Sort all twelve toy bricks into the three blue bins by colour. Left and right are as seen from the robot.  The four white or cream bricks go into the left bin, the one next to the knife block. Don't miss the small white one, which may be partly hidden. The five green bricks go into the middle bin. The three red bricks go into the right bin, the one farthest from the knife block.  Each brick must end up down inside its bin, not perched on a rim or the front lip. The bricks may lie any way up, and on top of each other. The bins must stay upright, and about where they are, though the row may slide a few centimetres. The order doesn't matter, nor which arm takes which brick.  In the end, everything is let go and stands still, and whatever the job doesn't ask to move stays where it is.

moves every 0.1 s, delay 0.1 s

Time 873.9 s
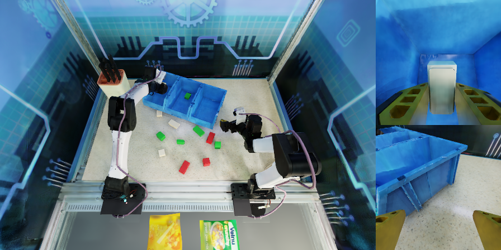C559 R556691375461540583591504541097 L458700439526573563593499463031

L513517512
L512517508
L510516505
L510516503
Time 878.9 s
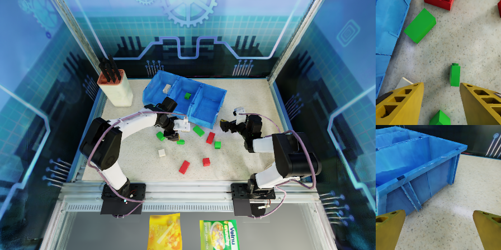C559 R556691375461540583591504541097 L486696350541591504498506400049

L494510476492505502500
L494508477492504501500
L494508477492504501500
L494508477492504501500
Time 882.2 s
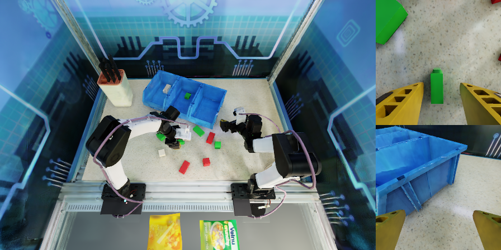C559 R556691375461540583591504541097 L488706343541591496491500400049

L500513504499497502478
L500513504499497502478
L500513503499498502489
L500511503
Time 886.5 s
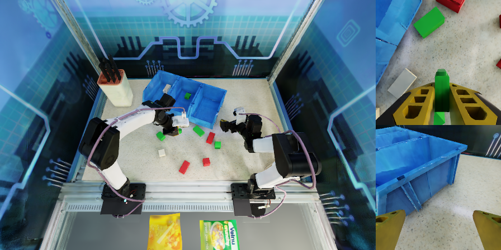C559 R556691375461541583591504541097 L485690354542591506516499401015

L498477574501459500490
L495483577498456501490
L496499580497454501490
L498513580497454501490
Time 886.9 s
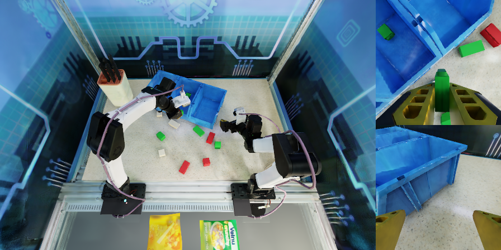C559 R556691375461541583591504541097 L487679380539588527555501416015

L501534575497453501490
L502547571497453501490
L503552562499460502490
L506550557502467501490
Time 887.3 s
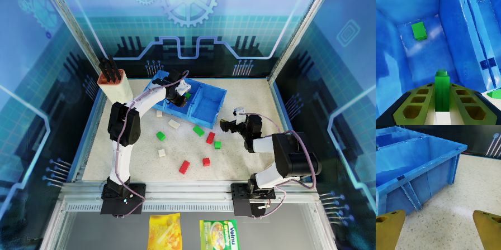C559 R556691375461541583591504541097 L489691400526590535584497445015

L506541546504478501490
L507533539505486501490
L506524531505492501490
L506520526505495501490
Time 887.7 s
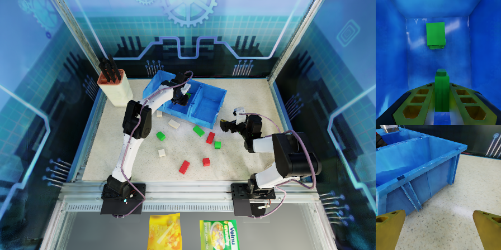C559 R556691375461541583591504541097 L491702410520590538591497459015

L504517519505497502490
L503515516504497502490
L502513514504497503490
L501511514504497502490
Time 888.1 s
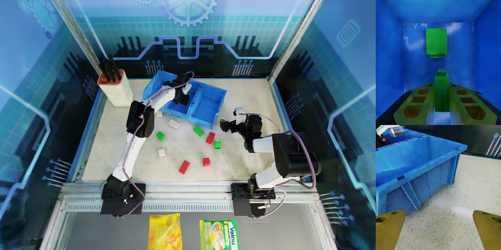C559 R556691375461541583591504541097 L493705413520590539592496460015

L500510511504498503490
L500511509503498503490
L499511509503498503490
L500511509503498503490
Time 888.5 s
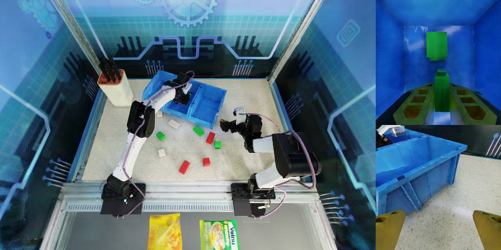C559 R556691375461541583591504541097 L493705414520590539592497461015

L500509508503498502490
L500505506503499501490
L501499505
L501498503
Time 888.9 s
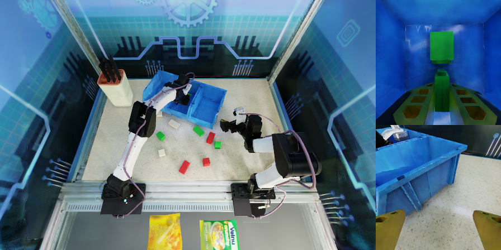C559 R556691375461541583591504541097 L492708416517589542593500462015

hold
hold
L500501498
L500501498
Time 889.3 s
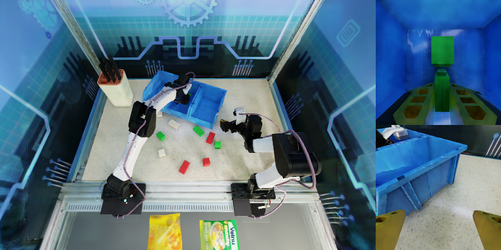C559 R556691375461541583591504541097 L492707417518589543593500462015

L500501498
L500501498
L499501498
L499501498
L500501498
L500501498499500500514
L500501498499500500510
L499501498499500500508
L500501498
L500501498
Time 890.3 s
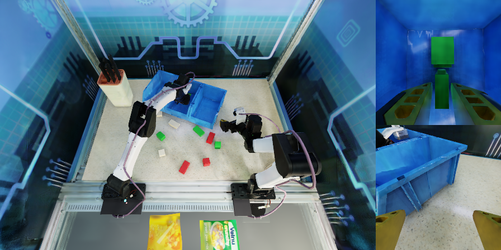C559 R556691375461541583591504541097 L492707416518589543593500462025

L500501498
L498488494
L497475491
L496454483
L496430478
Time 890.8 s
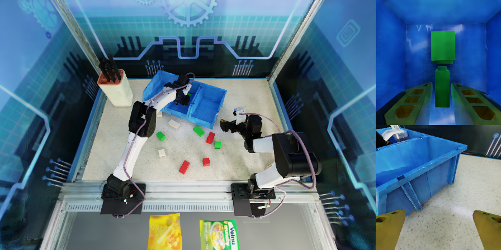C559 R556691375461541583591504541097 L491708414516590540593500462025

L499411467503503498500
L503405458504506498500
L511426439502510498516
L516450428501513499516
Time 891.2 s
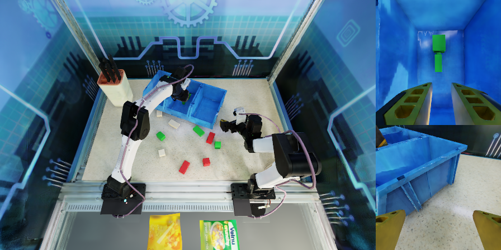C559 R556691375461541583591504541097 L491683404519588543592500460032

L521485421500516500532
L527503427502517499524
L532515436505517497526
L536516444507517494515
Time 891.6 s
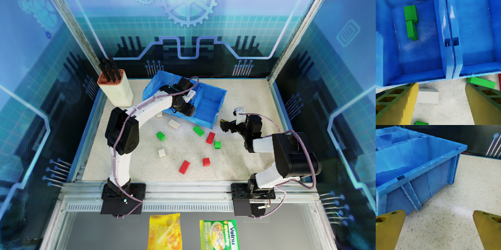C559 R556691375461541583591504541097 L495686379520592534585501448067

L536513455509517492508
L535510464510516491500
L532504479510513491500
L529501489509511491500
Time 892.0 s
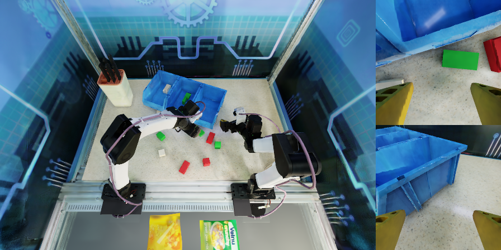C559 R556691375461541583591504541097 L502699359525592530576500435078

L524494500508508492500
L519493504507506493500
L514492505505504494500
L510494502504504496500
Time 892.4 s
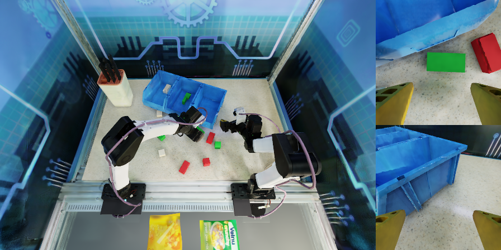C559 R556691375461541583591504541097 L507701358531589533573500432078

L508495501503504497500
L507495500502504498500
L507495500502504498500
L507495500502504498500
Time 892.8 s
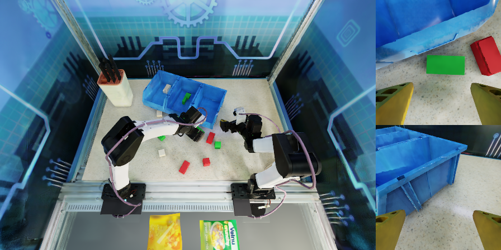C559 R556691375461541583591504541097 L508701358532589534573500431078

L506495500502503498500
L505496500501502499500
L503496500
L501497500
